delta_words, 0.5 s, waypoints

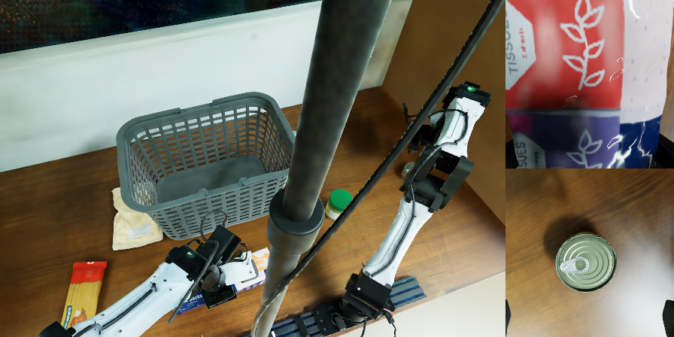R 536 749 622, 9 98 17, 98 -6 -19, 104. L -78 810 249, 15 97 18, 37 12 -92, 68. Camera 886, 0 80 60, 100 0 0

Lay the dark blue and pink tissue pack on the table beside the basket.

R right 0 tipaway 0 open 1 L right 45 down 12 away 34 tipnear 5 cw 4 tipright 5 close 4
